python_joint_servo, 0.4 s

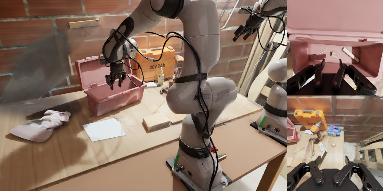R joints -5 -62 -6 -159 -1 124 -9, 353 -337 384, 48 1 -87, -1 -100 -1, 90. L joints -8 16 18 -122 -5 144 -3, 599 382 126, 14 5 -99, 25 -97 -1, 57. Camera -408 725 633, 78 -41 -48, -47 -88 0
right.servo_j([-0.081, -1.091, -0.108, -2.770, -0.011, 2.169, -0.152])
right.gripper.move(0.090)
left.servo_j([-0.142, 0.271, 0.309, -2.133, -0.083, 2.521, -0.045])
left.gripper.move(0.057)

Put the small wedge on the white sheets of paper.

left.servo_j([-0.094, 0.441, 0.254, -2.116, -0.185, 2.684, 0.004])
